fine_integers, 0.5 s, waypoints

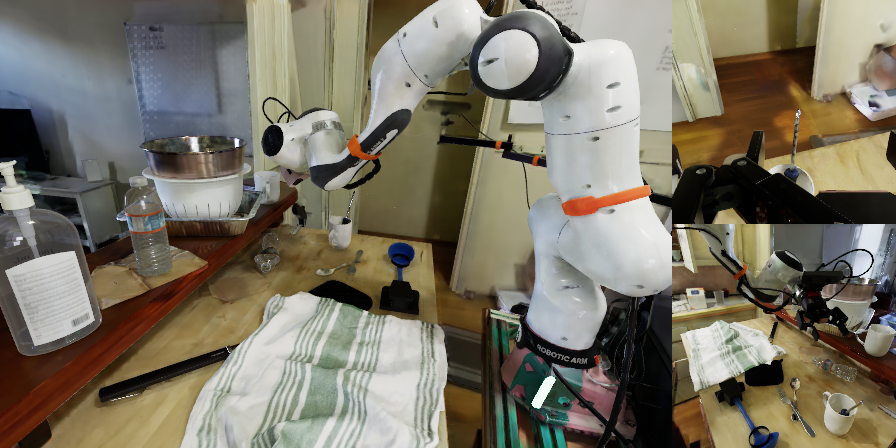R 581 -291 287, -9 -92 -38, -100 10 0, 88. Camera 208 629 519, 35 -86 -38, -92 -39 4
58079,-29139,28747,14016,-15496,9451,8780

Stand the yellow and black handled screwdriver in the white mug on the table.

58140,-29272,28794,14099,-15500,9502,8736
